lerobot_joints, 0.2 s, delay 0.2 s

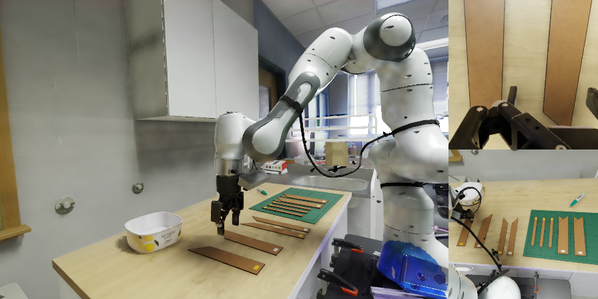R joints 34 4 -1 -136 -1 142 30, 432 281 75, 3 2 -100, -5 100 2, 75. Camera 49 797 362, 60 -80 -7, -80 -60 -4
{"j1.pos": 34.1, "j2.pos": 4.3, "j3.pos": -1.3, "j4.pos": -136.0, "j5.pos": -0.7, "j6.pos": 142.4, "j7.pos": 30.2, "grip.pos": 89}

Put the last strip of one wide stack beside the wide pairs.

{"j1.pos": 35.6, "j2.pos": 12.5, "j3.pos": -0.4, "j4.pos": -130.9, "j5.pos": -0.8, "j6.pos": 143.0, "j7.pos": 33.8, "grip.pos": 89}
